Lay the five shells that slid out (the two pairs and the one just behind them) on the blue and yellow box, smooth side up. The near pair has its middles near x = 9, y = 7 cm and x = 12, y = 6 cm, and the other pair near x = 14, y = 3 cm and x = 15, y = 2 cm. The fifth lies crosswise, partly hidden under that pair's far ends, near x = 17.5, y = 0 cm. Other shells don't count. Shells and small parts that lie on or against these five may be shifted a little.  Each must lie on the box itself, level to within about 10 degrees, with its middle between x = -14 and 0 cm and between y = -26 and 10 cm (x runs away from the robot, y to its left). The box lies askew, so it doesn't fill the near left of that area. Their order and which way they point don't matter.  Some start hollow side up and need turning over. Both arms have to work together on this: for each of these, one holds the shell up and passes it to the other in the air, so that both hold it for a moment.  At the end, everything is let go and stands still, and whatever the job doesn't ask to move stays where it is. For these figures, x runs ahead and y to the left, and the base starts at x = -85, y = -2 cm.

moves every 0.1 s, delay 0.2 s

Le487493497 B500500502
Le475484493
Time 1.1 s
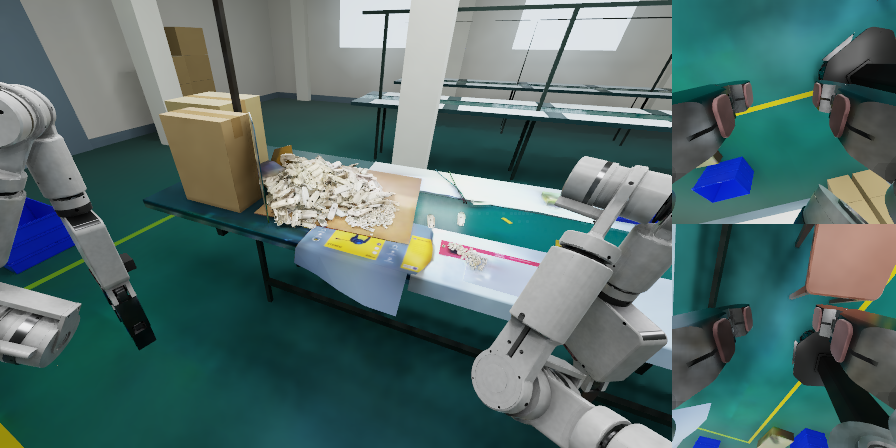C534 R609657327502600502500502400101e564612304 L388634346501600491574494433102e359590318 E500534

L496499499e472480492
L496499499e473478491
L496499499e474476491
L496499499e476475490
L496500498e473470488
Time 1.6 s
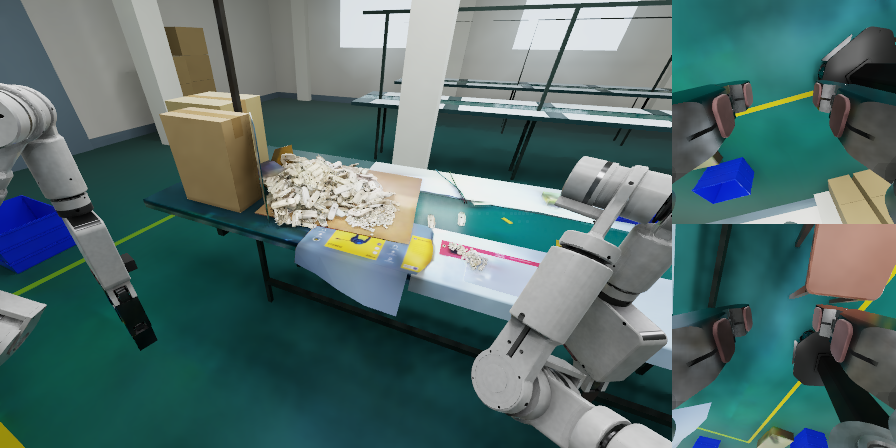C534 R609657327502600502500502400101e564612304 L388635347501600491574493433102e348582315 E500534

L497500498e472466486
L498501498e473463485
L499502498e474461483
L499502498e476459483
L498502498e478457482
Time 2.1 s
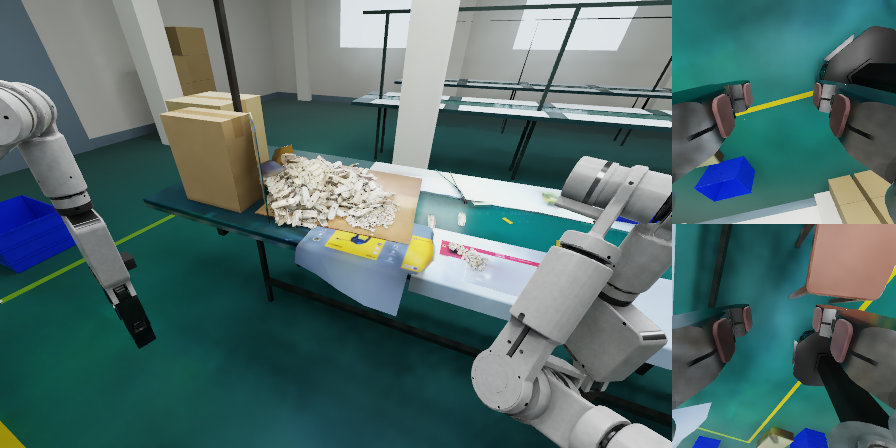C534 R609657327502600502500502400101e564612304 L388634347500600492574494433102e339570311 E500534

L498502498e481456482
L499502499e484458484
L499501498e486458485
L499501498e487459486
R500502499 L499504498e489461488
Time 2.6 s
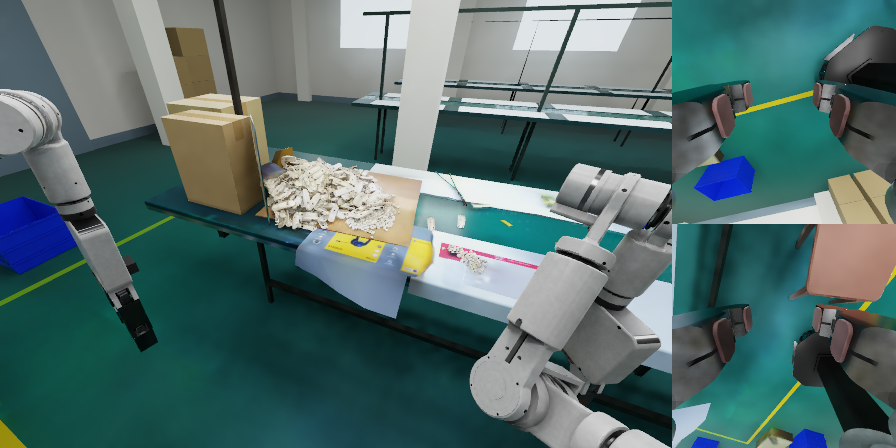C534 R608657325503600502502502400101e563610300 L387634343500600492575494434102e332555302 E500534

R499505499 L499507498e490465489
R499507500 L499508499e492468491
R500508499 L499509499e493470493
R500509499 L500510499
R499510500 L500510499
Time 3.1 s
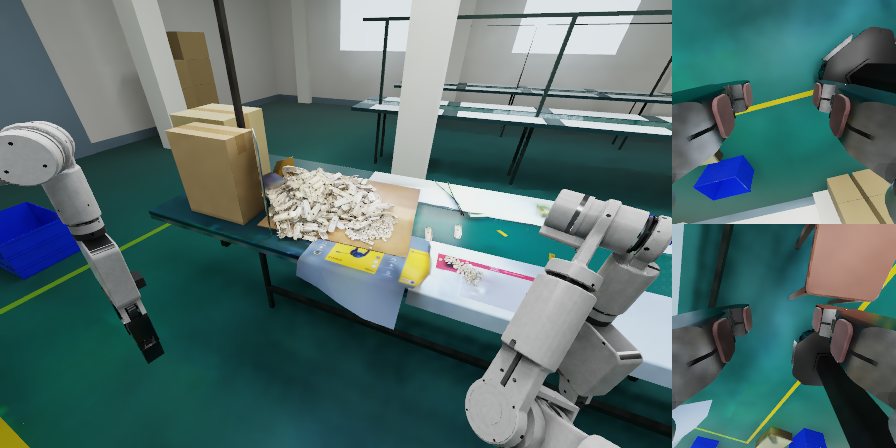C534 R611667328503600502502502400101e563617296 L389645345500600491575494434102e331553301 E500534

R500511501 L500512500
R500509500 L500510500
R500507500 L500507500
R500504500 L500504500
R500502500 L500502500
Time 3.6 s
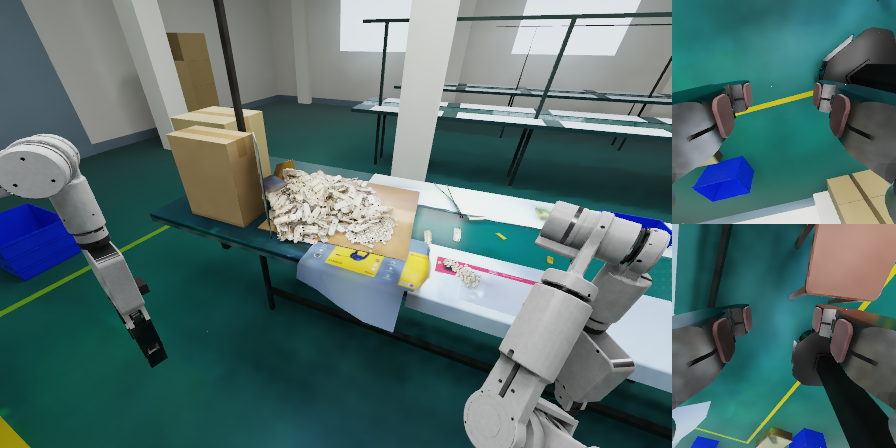C533 R611672326502600502500502400101e561619292 L390649347500600491574494433102e330551302 E500534

hold
hold
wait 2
L502500504501500501500e502502503
L507498517503498502500e510507511
L515495532506496503500e520513521
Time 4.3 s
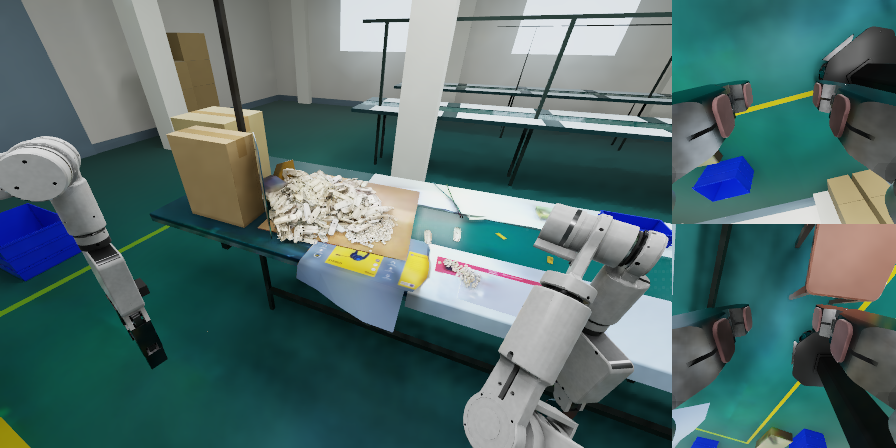C533 R611673326502600502500502400101e561619292 L390650347500600492574494433102e331552303 E500534

L524492545509495504500e530520529
L535489552511493504500e541526534
L546486554513489502500e550531535
L553484551513486499500e556535532
L558483544511483496500e562536528
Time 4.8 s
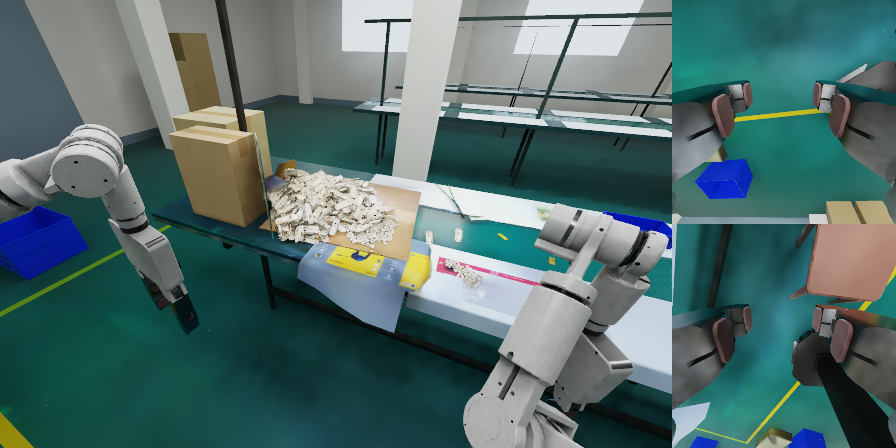C533 R611673326502600502500502400101e561619292 L402645369493599508581510443102e346561315 E500534

L559484535510481494500e566536522
L556488523508480492500e566535515
L551491512505480491500e563531508
L544495503502481492500e559525503
L536499497500483493500e550519500
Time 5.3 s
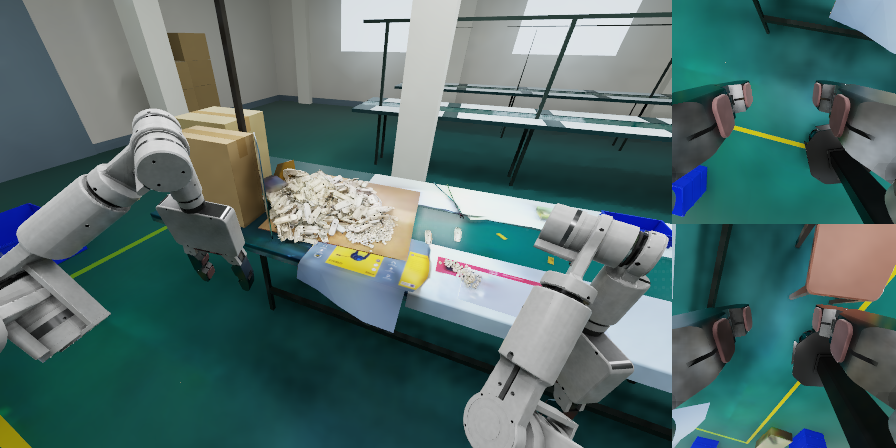C533 R611673326502600502500502400101e561619292 L429637389496597525597510479102e378580327 E500534

L526501495499487495500e537513498
L515500496499493497500e521507498
L506500498e508503499
hold
hold
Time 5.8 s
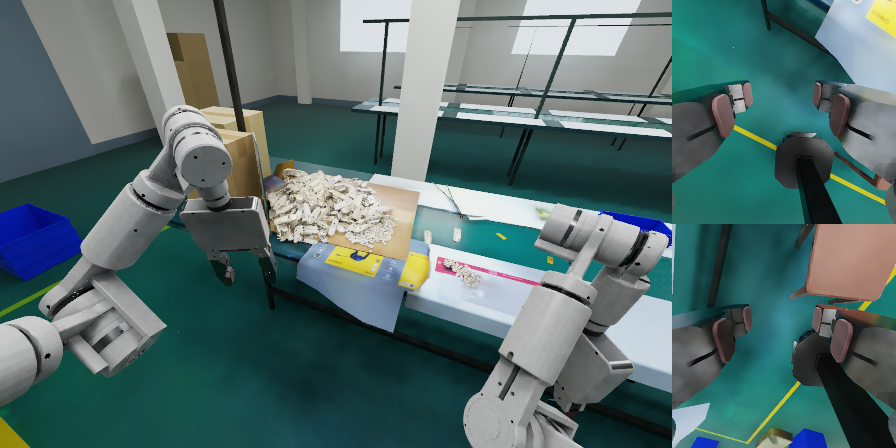C533 R611673326502600502500502400101e561619292 L443636388499597525600501502102e399588327 E500534

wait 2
R502501497499500499500e500501499
R507504488496501498500e500503497
R513508475492501495500e501506494
R520510462488501492500e502511490
R526509450484502490500e503513488
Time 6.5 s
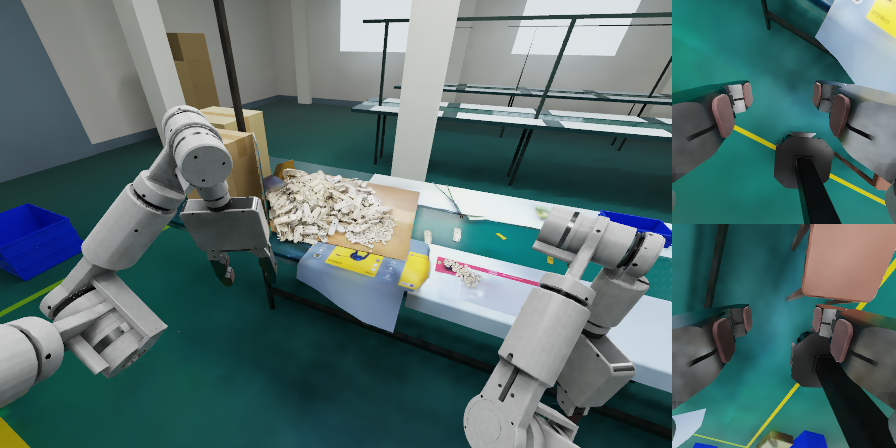C533 R613674322505600498499498400101e561620290 L443636388499597524600501503102e399588326 E500534

R531505441481502488500e503515485
R536499434478502486500e504517482
R539489430475501484500e504518479
R540478428473500481500e504519475
R539465431472499479500e504520471
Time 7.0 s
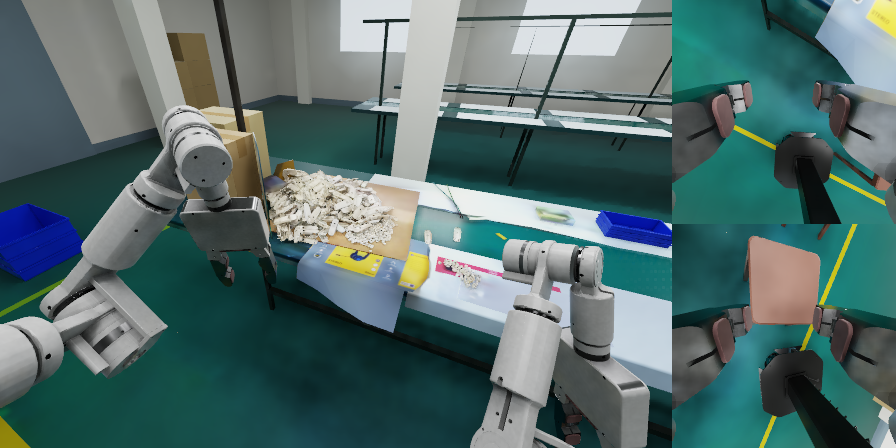C533 R630676291526589463490464407101e562628282 L443636388499597524600501503102e399588326 E500534

R537453437470497478500e505520469
R533442448469496477500e505519467
R527432462469494476500e505518465
R519427477469492475500e505516462
R509425493469490475500e505515461
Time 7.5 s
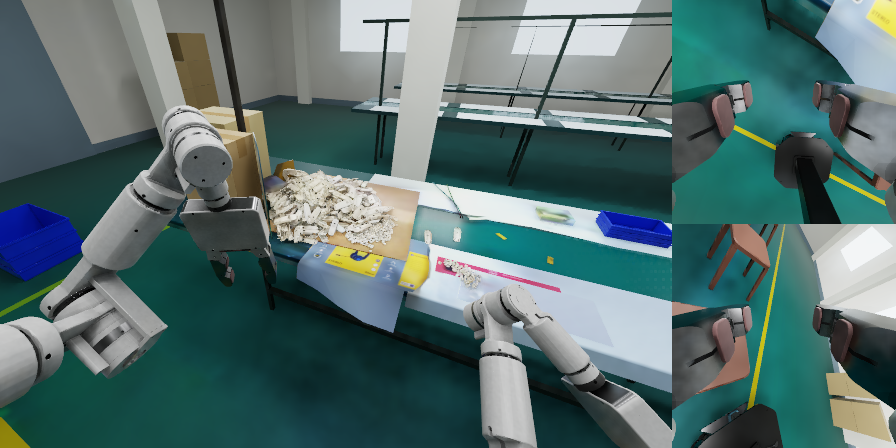C533 R649650257556539427470427438101e565638266 L443636388499597524600501503102e399588326 E500534

R499429510469488476500e506512461
R488435523470487476500e506510461
R478445534471486477500e506508462
R469457542473485479500e505506463
R460469546474484480500e505503464
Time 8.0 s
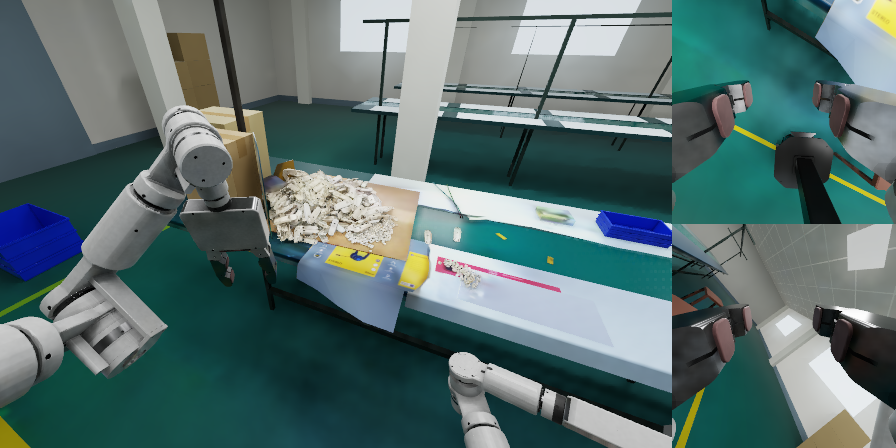C533 R649611260572466440442422475101e567645245 L443636388499597524600501503102e399588326 E500534

R454482546476484481500e505502466
R452493543478485484500e504500469
R452501538480486486500e504499471
R454507531483486488500e504498474
R459511524486488491500e503498478
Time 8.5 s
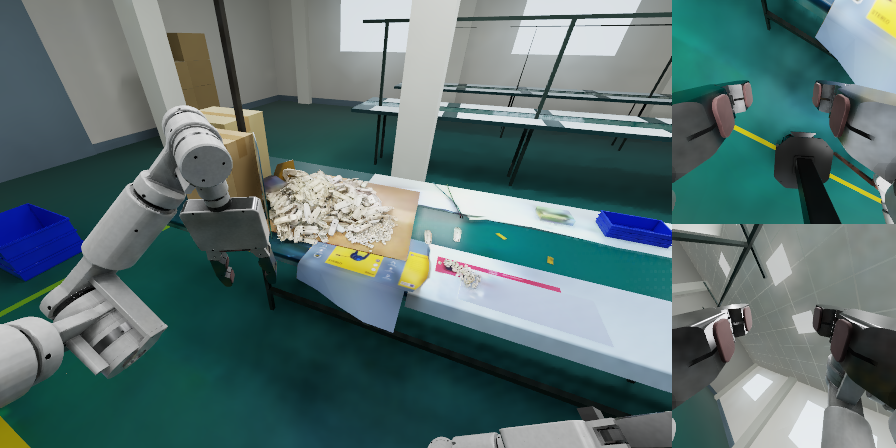C533 R626598285563424487423438487101e569647227 L443636388499597524600501503102e399588326 E500534

R465512517489491493500e502498484
R474510512492493495500e502498489
R486506506496496497500e501499493
R496502502e500499498
hold
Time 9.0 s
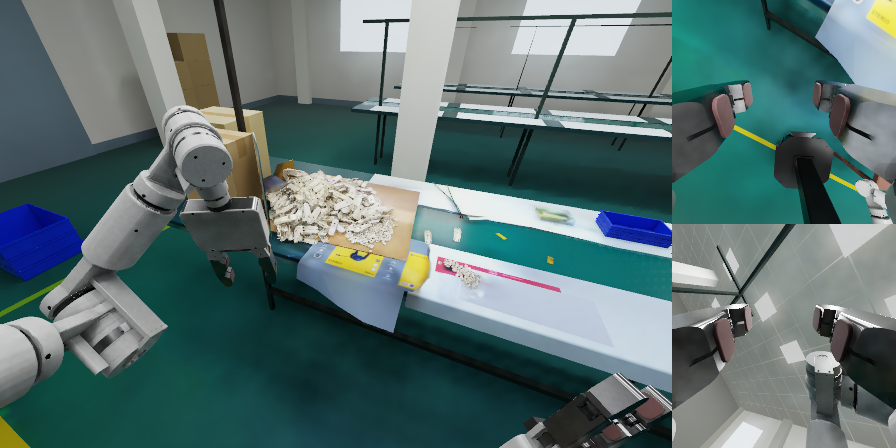C533 R608603296552416515417446485101e570646218 L443636388499597524600501503102e399588326 E500534

hold
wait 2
R500499502500499500500e499499498
R501499508500496501500e500499497
R504499516500492503500e501500497
R505499524501488504500e502500496
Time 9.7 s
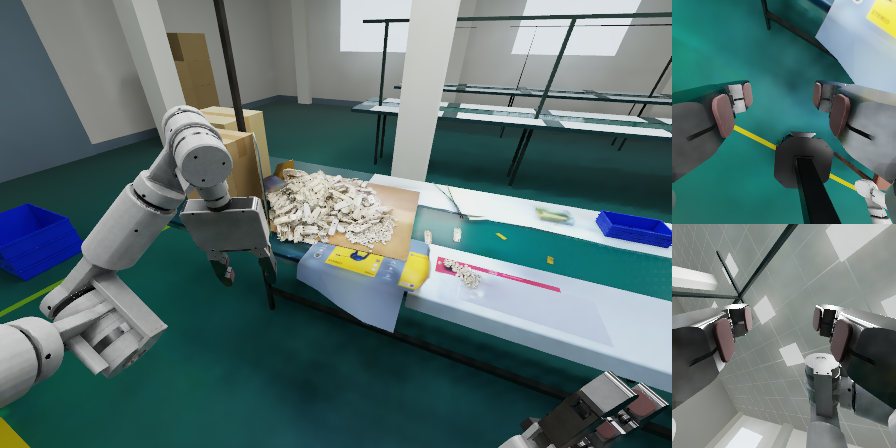C533 R608604298551416517417447484101e570646217 L443636388499597524600501503102e399588326 E500534

R504499531501485505500e502500496
R504498537501483506500e502499494
R502498542501480507500e502499493
R500499547501477508500e503499492
R496499549501476510500e504499491
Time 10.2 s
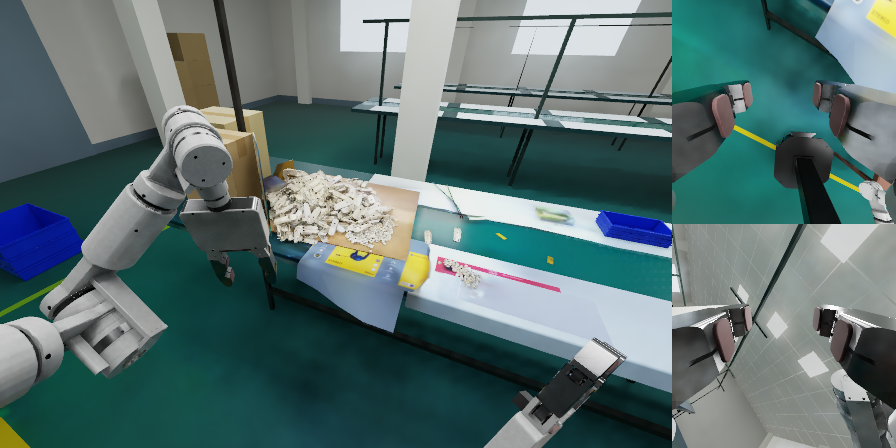C533 R610604315552421531431439461101e571646215 L443636388499597524600501503102e399588326 E500534

R492499552500475512500e504499491
R487499553500473513500e504498489
R483500551500473514500e504498490
R478502550499473515500e504498491
R473503549499473516500e504498490
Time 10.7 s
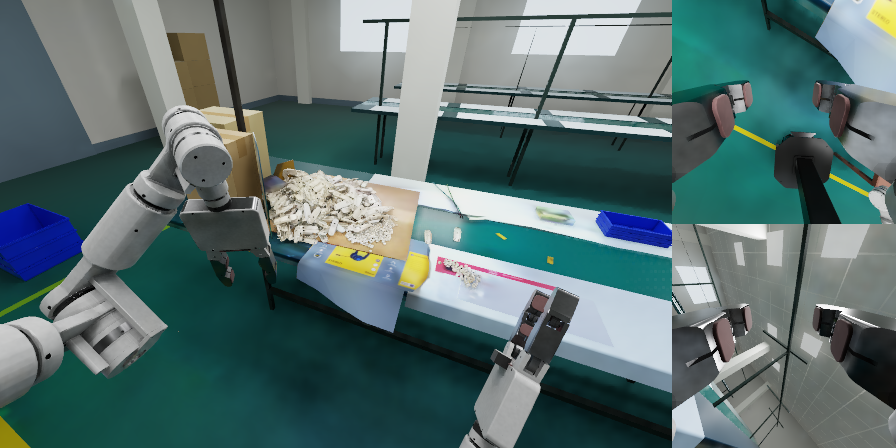C533 R606604344548432555473429435101e573645210 L443636388499597524600501503102e399588326 E500534

R469503545498473517500e504498491
R466504541497474517500e505498489
R463505535496476517500e504498490
R461506530495478518500e504498490
R460507524494479518500e504498490
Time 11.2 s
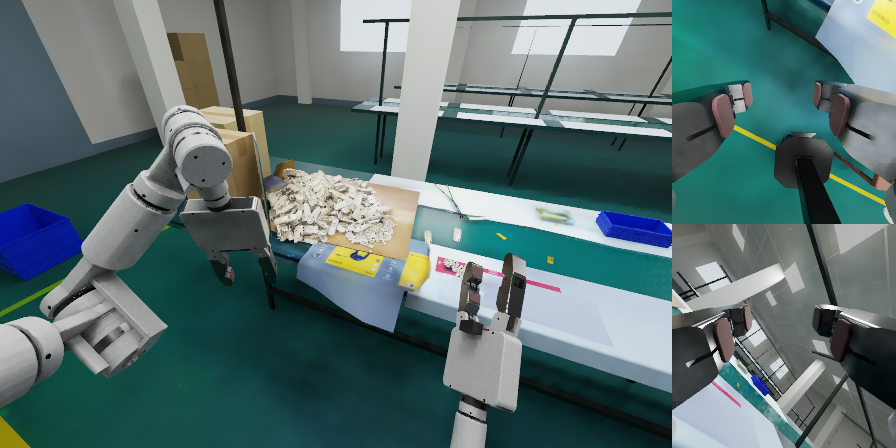C533 R589607370533448579532428439101e575645205 L443636388499597524600501503102e399588326 E500534

R460507519494480517500e504498490
R462507515493483515500e504498492
R465507510493485514500e504498493
R467507506494486514500e503498493
R471507504494489512500e502498494
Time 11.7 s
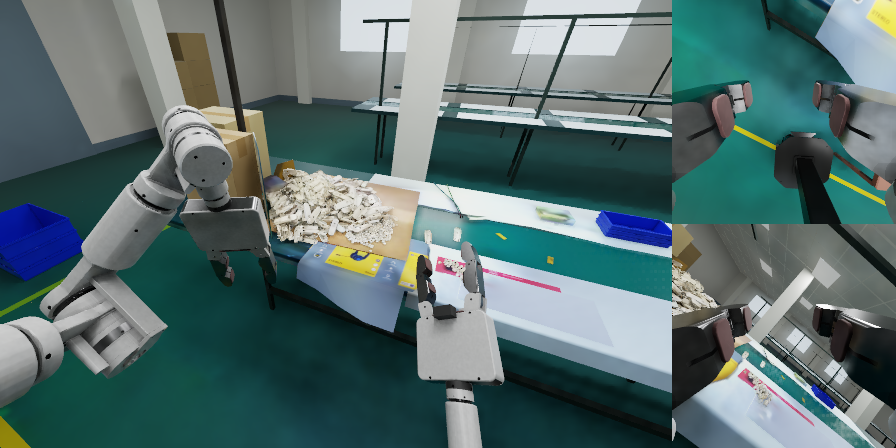C533 R568612383514466593573441467101e577644200 L443636388499597524600501503102e399588326 E500534

R476507501494491509500e502498495
R481505500496493508500e502499496
R487503499497495505500e502499498
R492502499498497503500e501499498
Re500500500
